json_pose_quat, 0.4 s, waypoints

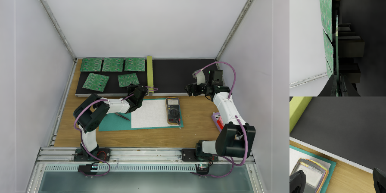R 359 -268 181, 61 36 -71, 41 -91 -10, 76. L 411 94 115, 91 22 -36, -36 -4 -93, 2. Camera -164 7 950, 51 0 -86, 0 -100 0
{"right": {"position": [0.359, -0.268, 0.181], "rotation": [0.127, -0.907, -0.176, -0.361], "gripper": 0.076}, "left": {"position": [0.411, 0.094, 0.115], "rotation": [0.454, -0.635, 0.524, -0.341], "gripper": 0.002}}

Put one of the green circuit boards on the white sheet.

{"right": {"position": [0.303, -0.256, 0.164], "rotation": [0.057, -0.934, -0.122, -0.331], "gripper": 0.058}, "left": {"position": [0.376, 0.091, 0.162], "rotation": [0.466, -0.633, 0.533, -0.314], "gripper": 0.000}}
